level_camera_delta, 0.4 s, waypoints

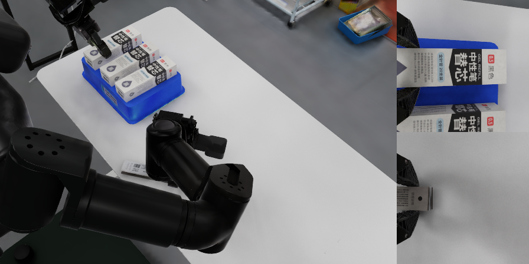R -53 1053 621, -1 100 0, -22 0 -98, 34. L -308 967 1040, 19 97 18, 68 0 -74, 55. Camera 1064, 0 80 60, 100 -1 0

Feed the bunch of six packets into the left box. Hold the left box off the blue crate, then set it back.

R500500500500500500488 L500500500500500500493
